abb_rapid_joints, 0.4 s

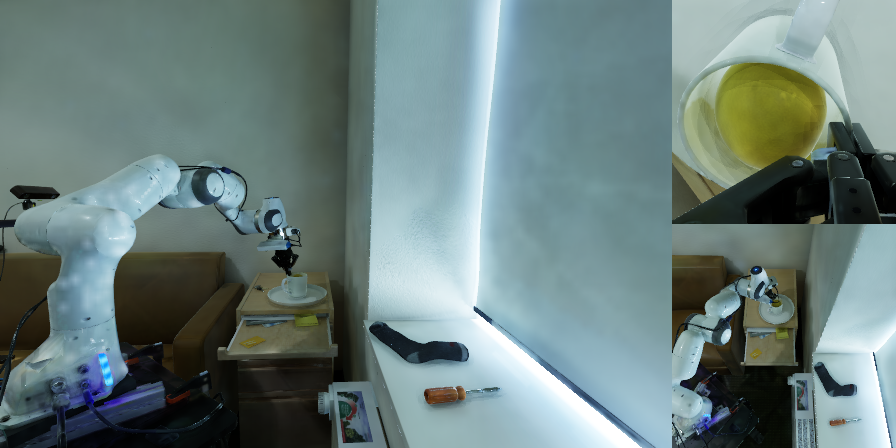R joints 20 61 -8 -61 -1 133 -1, 796 202 445, 21 -4 -98, -28 96 -10, 6. Camera -210 -839 844, 79 60 -13, 61 -79 -1
MoveAbsJ [20.2,61.3,-7.9,-61.3,-0.5,133.2,-0.7], vmax, fine, tool0;
g_MoveTo 5.5;

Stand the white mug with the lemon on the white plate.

MoveAbsJ [19.7,62.3,-7.3,-61.3,-0.3,135.2,-1.3], vmax, fine, tool0;
g_MoveTo 20.6;
